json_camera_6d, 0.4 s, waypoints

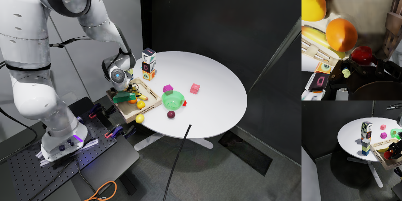R -205 -65 1008, -14 17 98, -97 17 -16, 77. Camera 758, 0 -67 -75
{"arm": {"position": [-0.205, -0.065, 1.008], "rotation": [0.192, 0.971, -0.139, -0.972, 0.169, -0.163], "gripper": 0.077}}

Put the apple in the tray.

{"arm": {"position": [-0.203, -0.063, 1.022], "rotation": [0.201, 0.970, -0.136, -0.972, 0.180, -0.154], "gripper": 0.037}}
